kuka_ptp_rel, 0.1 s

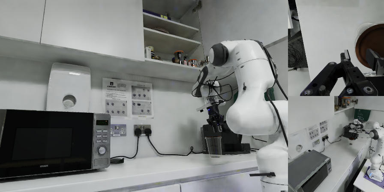R joints -27 7 -4 -101 -2 104 59, 491 -298 171, -10 1 -99, 99 1 -10, 35. Camera -349 605 119, 88 -40 26, -40 -91 -4

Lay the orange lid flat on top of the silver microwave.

PTP_REL {A1 0.01, A2 0.20, A3 0.01, A4 -0.24, A5 0.01, A6 0.44, A7 0.02}
GRIP(34.9)
